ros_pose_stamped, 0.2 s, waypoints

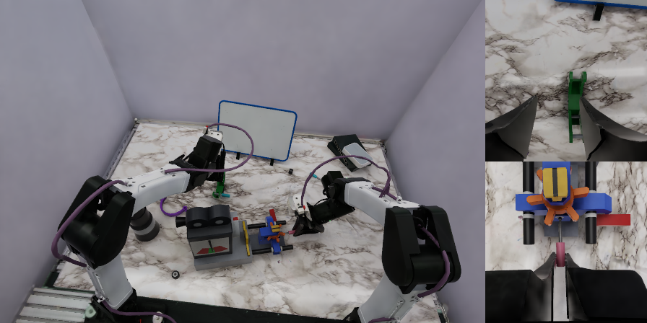R 272 -155 61, -19 75 -64, 97 25 0, 10. L 443 140 107, 77 -4 -64, -5 -100 0, 52. Camera -77 5 810, 63 4 -78, 9 -100 3
right_pose: {position: {x: 0.2716, y: -0.1549, z: 0.0607}, orientation: {x: -0.554, y: -0.715, z: -0.261, w: 0.336}}
right_gripper: {position: 0.0102}
left_pose: {position: {x: 0.4428, y: 0.1403, z: 0.1070}, orientation: {x: 0.905, y: -0.023, z: 0.425, w: 0.010}}
left_gripper: {position: 0.0524}

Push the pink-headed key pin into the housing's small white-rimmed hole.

right_pose: {position: {x: 0.2683, y: -0.1474, z: 0.0594}, orientation: {x: -0.557, y: -0.713, z: -0.261, w: 0.338}}
right_gripper: {position: 0.0000}
left_pose: {position: {x: 0.4429, y: 0.1403, z: 0.1070}, orientation: {x: 0.905, y: -0.023, z: 0.425, w: 0.010}}
left_gripper: {position: 0.0526}
